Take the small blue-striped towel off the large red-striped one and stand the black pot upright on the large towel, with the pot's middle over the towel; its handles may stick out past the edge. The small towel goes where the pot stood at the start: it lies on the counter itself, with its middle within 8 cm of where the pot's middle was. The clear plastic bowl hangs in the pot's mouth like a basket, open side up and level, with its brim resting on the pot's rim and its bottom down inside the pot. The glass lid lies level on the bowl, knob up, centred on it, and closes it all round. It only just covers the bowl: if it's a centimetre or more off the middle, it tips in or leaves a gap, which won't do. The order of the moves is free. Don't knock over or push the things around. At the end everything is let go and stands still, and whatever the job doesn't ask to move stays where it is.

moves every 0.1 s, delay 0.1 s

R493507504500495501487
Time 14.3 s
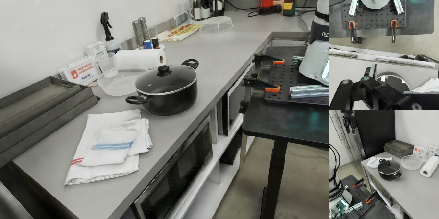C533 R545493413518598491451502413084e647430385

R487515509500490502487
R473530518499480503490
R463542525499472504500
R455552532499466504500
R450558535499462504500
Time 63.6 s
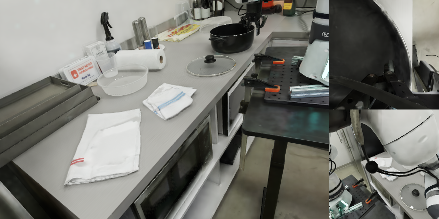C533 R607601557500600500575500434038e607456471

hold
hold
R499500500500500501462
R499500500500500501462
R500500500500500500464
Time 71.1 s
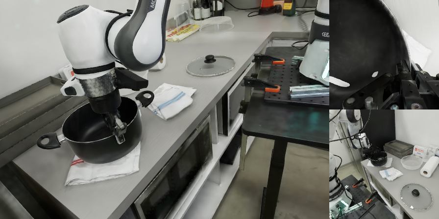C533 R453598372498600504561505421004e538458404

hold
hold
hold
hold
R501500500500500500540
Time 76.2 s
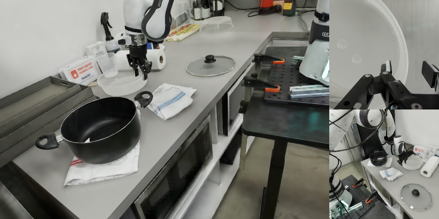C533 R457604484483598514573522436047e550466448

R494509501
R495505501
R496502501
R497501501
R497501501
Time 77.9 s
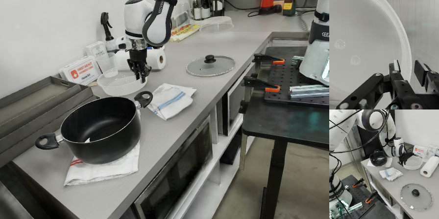C533 R455607484482597515574523436021e548469448

R500500500500500500484
R500500500500500500491
R500500500500500500491
R500500500500500500491
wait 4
R500488500
R500477500
R500454500
R502432499
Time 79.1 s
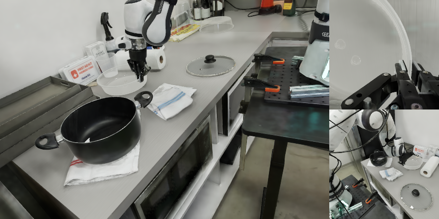C533 R455606485481597516573524437009e549468448

R506413497
R513403495498500497491
R519406478498499496491
R522413462497498495491
R523438435497498495491
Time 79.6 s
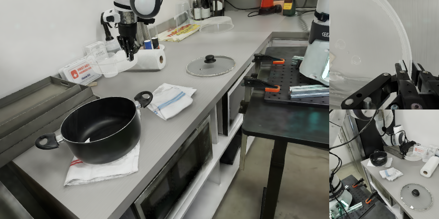C533 R450577486479596518571528436009e556454444

R524460417497498495491
R525480406497499496491
R525491403498500496491
R523494405499500496491
R521493409
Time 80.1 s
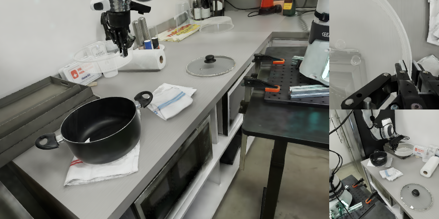C533 R451566456481597515573524437009e561441432

R519491413
R518490415
R517490416
R517490417
R517490418
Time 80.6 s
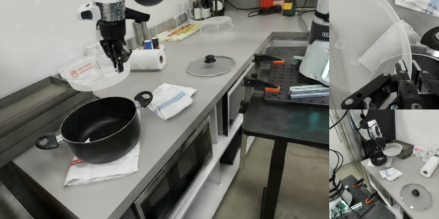C533 R452567421481597514574523436009e560437420

R517491420
R516492422502501498491
R516494424503501498491
R514499438503501498491
R511504450503500498491
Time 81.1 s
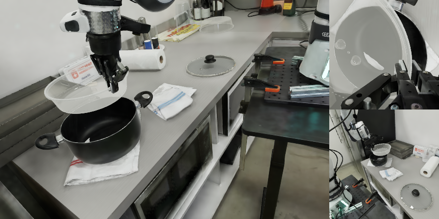C533 R455567387480597513573523436009e558436410

R507509470503500498491
R504514485503501497491
R501512497503501497491
R500507503503501498491
R500501505503500498491
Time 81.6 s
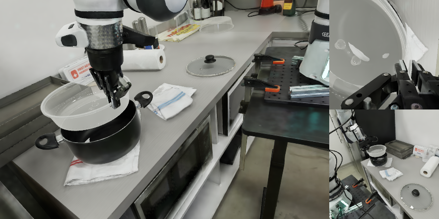C533 R457571375481597513573523436009e555438405

R501497505503500498491
R501496504
R502496503502500498491
R502497502
R503497501
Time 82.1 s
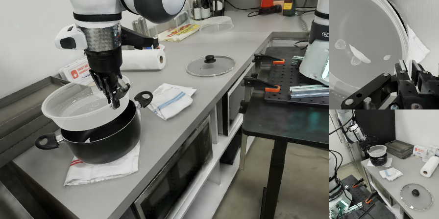C533 R456571376482597514573523436009e555439405

R503498500
R503498500
R502498500
R502498500
R501498500
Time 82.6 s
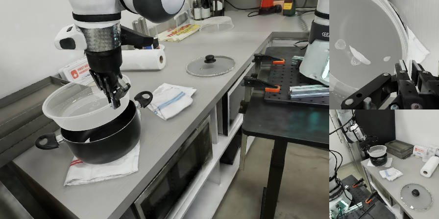C533 R457571376483597515573523436009e555439405

R501498501
R501498501
R501498501
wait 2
R502501500
R502501500
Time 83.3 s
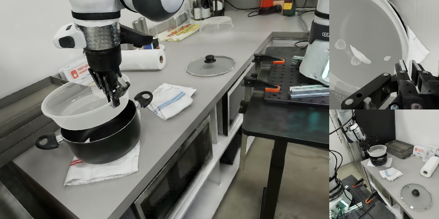C533 R457570376483597515574523436009e555439405

R502501500
R502501500
R502501500
R502501500
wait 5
R500509500
R500520500
R500530500
R497538500
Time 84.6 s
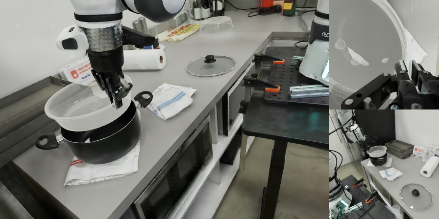C533 R459572377484598515574522436009e554439405

R494540499
R491539497500500503491
R490534496500500504491
R488529495500500504491
R490527496500501503491
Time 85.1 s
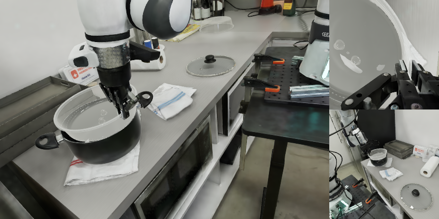C533 R460582377485598515575521437009e550443405

R490526496
R490524496501501503491
R491523496501501503491
R491519496501501503491
R491516496
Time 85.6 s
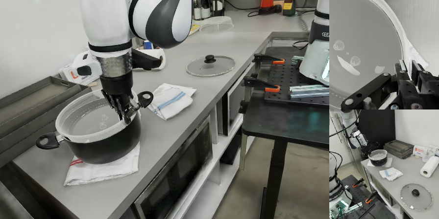C533 R460587377485598515575521437009e548446405

R491514496
R492512496
R492512496
R492511496
R493507497
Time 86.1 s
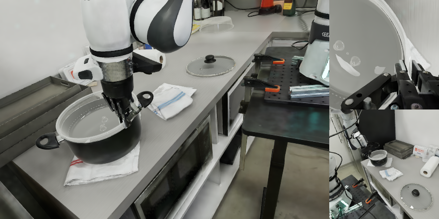C533 R459589377484597516574523437009e546447404

R495503498
R496500498
R497497498
R498497498
R499497498
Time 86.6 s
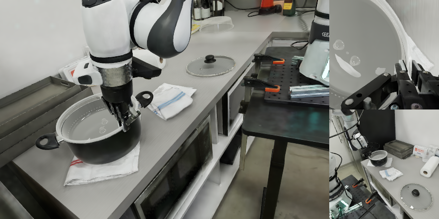C533 R458591377483597516573523436009e545449403

R499497499
R500498500
R500498500
hold
hold
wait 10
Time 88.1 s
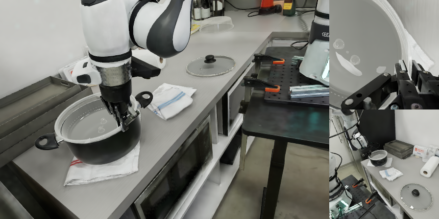C533 R457590376482597516574524437009e545449403

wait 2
R502500501500500499540
R502500501500500499540
R502499501500500499540
R503501502500501499540
R503491503500502499540
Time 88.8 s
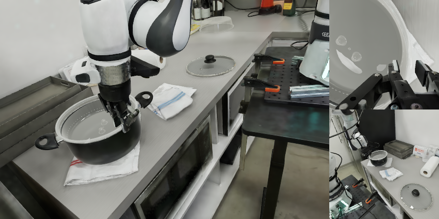C533 R457589376481597515574524438032e546448403

R504481503500502499536
R507460507500501499527
R512442513500501498519
R528446535500502497510
R543457555500502496500
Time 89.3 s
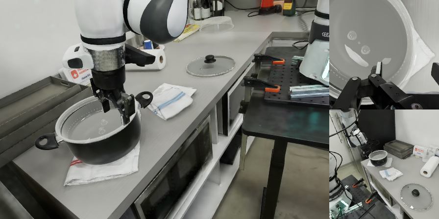C533 R455579377480597514574524437071e550443405

R556478571499502495500
R561495577498502494500
R560503575496501495500
R558506571495501496500
R555506568495501497500
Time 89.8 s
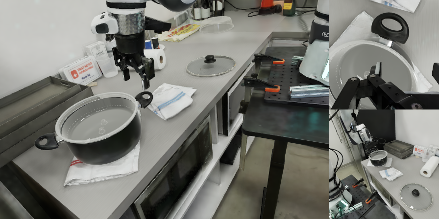C533 R471572404486598514575520437072e564432413

R553505567496501498500
R552503567496501499500
R550503567496501499500
R549503569496501499500
R548503569496501499500
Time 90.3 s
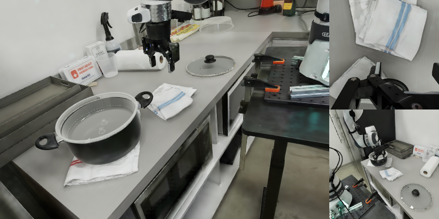C533 R490575433491599510576514436072e574429421

R547503569496501499500
R546504568497501499500
R544504567497501499500
R543504567497501499500
R542505568496501499500
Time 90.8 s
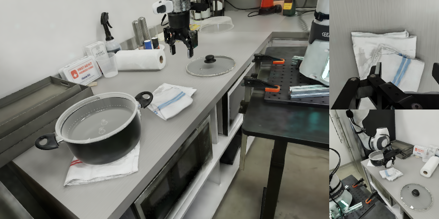C533 R508578462494600507576509436072e582428429

R543507570496501499500
R542508571496501498500
R540510573496501497500
R538512573495501497500
R537514574494501497500
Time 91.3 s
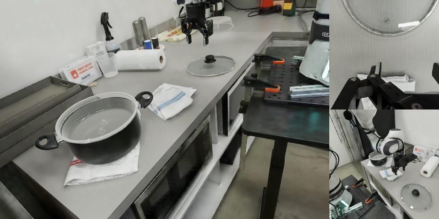C533 R527578489497600506576506436072e588429437

R535522572494501497500
R533529571494502498500
R524539556495502499500
R516547543495501499500
R506545526496501499500
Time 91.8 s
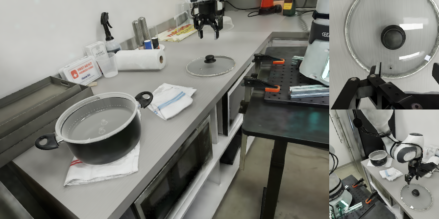C533 R542584514500600503576502435072e592435449

R499541516
R496528511
R495518509
R496511508
R496507508
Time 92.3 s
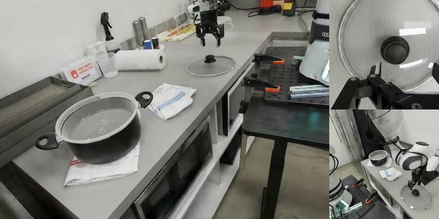C533 R543594517500600499576499435072e591443458

R497507507
R497507506
R498507505
R498506504
R498504503
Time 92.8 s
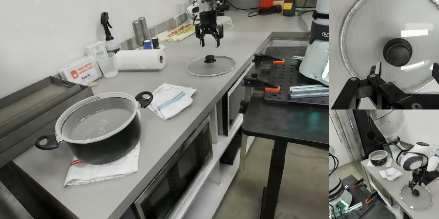C533 R543595519500600500576499435072e590444458

R499502501
hold
hold
R501498499
R501498499
